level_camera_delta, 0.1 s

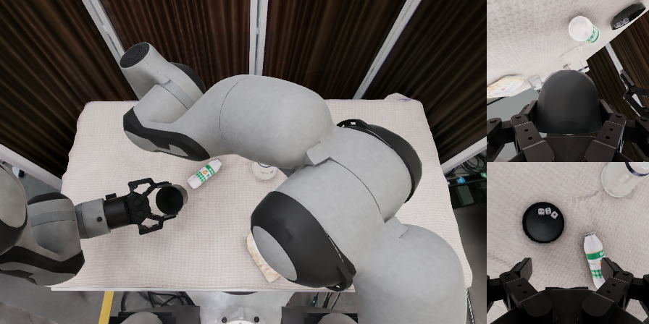R -131 760 423, 24 97 -1, 41 -11 -90, 85. L -188 759 233, 92 22 33, -21 -44 87, 69. Camera 879, 1 91 41, 100 -1 0

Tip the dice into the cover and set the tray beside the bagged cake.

R485519522515504473499 L482502496473487503460
